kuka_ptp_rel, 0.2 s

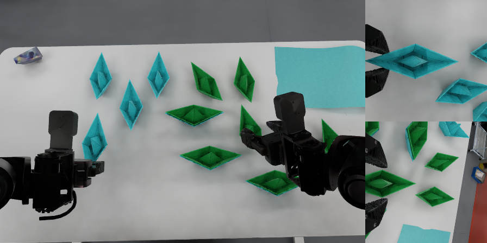R joints -23 -55 36 -119 -84 45 -41, 482 -183 99, 64 19 -74, 29 -96 0, 54. L joints -34 68 -53 -123 116 33 64, 389 237 71, 40 -1 -92, -2 -100 0, 22. Camera 152 1 857, 42 1 -91, 1 -100 0

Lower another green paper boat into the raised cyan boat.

R: PTP_REL {A1 0.00, A2 0.00, A3 0.06, A4 0.02, A5 0.04, A6 -0.04, A7 0.00}
R: GRIP(48.7)
L: PTP_REL {A1 -2.49, A2 1.67, A3 1.96, A4 -2.64, A5 5.93, A6 1.26, A7 3.50}
L: GRIP(20.3)
